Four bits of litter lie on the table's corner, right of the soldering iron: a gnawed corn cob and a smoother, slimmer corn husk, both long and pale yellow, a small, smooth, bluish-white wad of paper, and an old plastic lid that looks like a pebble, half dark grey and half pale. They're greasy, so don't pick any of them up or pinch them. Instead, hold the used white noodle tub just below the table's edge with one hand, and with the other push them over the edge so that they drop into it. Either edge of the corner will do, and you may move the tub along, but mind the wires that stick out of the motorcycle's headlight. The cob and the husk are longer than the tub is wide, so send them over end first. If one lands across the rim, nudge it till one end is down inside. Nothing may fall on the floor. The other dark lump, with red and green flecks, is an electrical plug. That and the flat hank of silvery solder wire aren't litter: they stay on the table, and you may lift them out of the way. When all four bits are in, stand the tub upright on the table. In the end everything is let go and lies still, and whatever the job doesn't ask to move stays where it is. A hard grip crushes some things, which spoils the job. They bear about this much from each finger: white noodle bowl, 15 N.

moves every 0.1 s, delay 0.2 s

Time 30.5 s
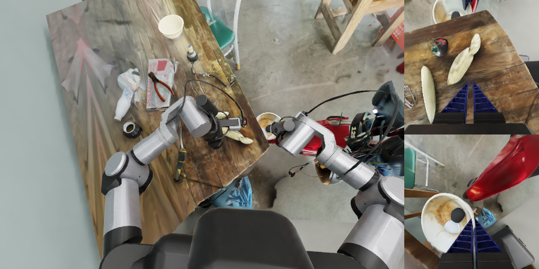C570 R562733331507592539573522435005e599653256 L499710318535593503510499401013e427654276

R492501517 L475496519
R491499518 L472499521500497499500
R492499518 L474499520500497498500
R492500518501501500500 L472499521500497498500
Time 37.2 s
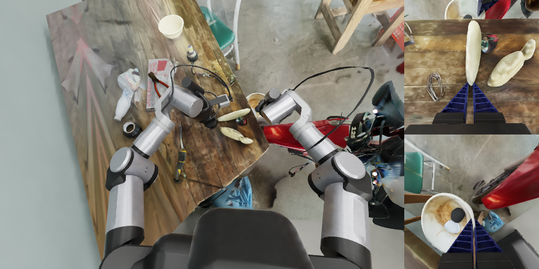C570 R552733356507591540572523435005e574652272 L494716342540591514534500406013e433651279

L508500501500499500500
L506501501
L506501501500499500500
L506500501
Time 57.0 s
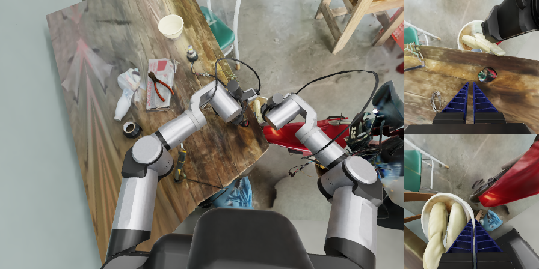C570 R554733350506592539573523435005e581653269 L514710346525593528549512414013e452637283

L498494500
L499493500
L499494499
L499496500
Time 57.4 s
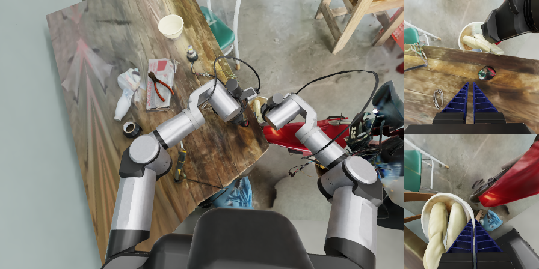C570 R554733350506592539573523435005e581653269 L513708346525593528549512414013e451636283

hold
hold
hold
R504501501 L489489497500498498500
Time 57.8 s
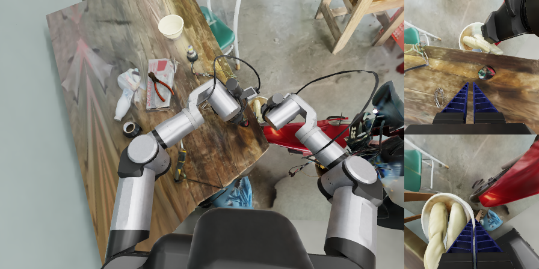C570 R554733350506592539573523435005e581653269 L513707345525593528549512414013e449635283

R509501503 L478480493501497496500
R510500503 L479482493501499496500
R512499504 L480484491501499496500
R513499504 L476482490501498496500
R513498505 L476483491501498497500
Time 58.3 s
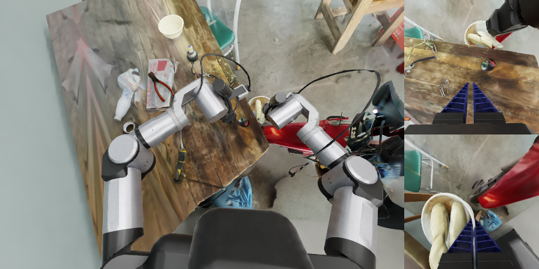C570 R556733351506592539573523435005e581653269 L505700344529591530553511416013e437633283

R514496505 L476485492501498496500
R515494506 L472486492501498495500
R517493507 L470487492501498495500
R511486505 L471489491501498496500
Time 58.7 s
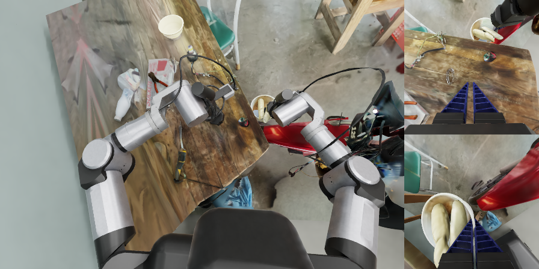C570 R561733353506592539573523436005e582652269 L495692340533589532556509418013e422631280

R507478503 L469491492501497496500e466503482
R504475502 L467492492501497495500e466504479
R502484501 L479495495501499497500
R501482501 L479495495501499497500
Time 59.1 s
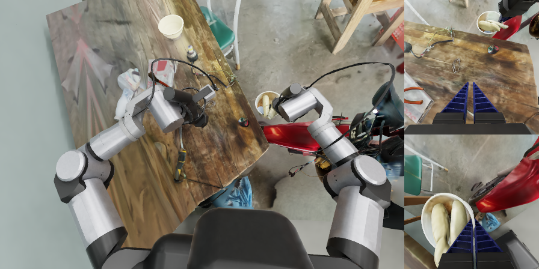C570 R565727354506592539573523435005e584649269 L481688337537586535560507420013e408630273

R500476499 L473492493501498496500
R500470501 L464493494501496496500
R499481500 L479495495501498497500
R496479499 L478496495501498497500
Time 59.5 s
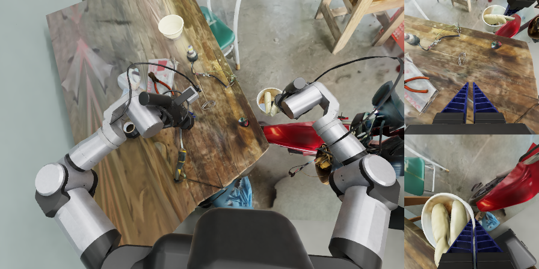C570 R565719354506592539573523435005e586645269 L470685335540583538563505422013e397629265

R494473496 L473493494501498496500
R492466498e503492501 L464493494501497496500
R495479499e501497500 L478495495501499497500
R486487495 L477496496501498498500
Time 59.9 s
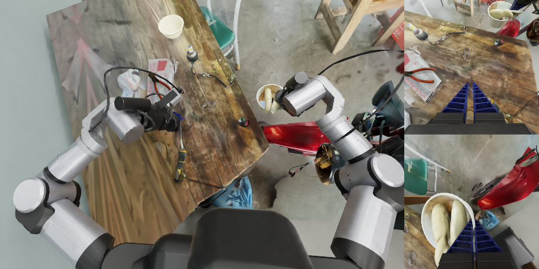C570 R564709353506592539573522435005e588642269 L459682333544580540565503424013e389626256

R478488488 L472493494501498496500e486493476
R474485488 L465492494501497496500e485490472
R484491492 L477496496500497497500
R480497491 L490499499
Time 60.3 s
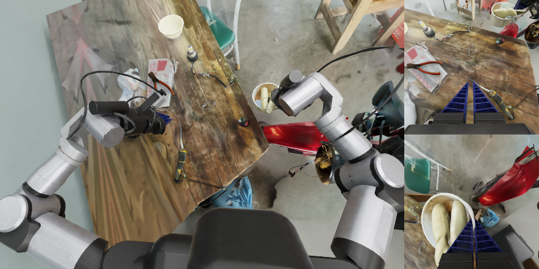C570 R557703349506592539572523435005e588641269 L449679331547577543567501425013e383623247

R473500486
R468501484
R469500485
R468500484
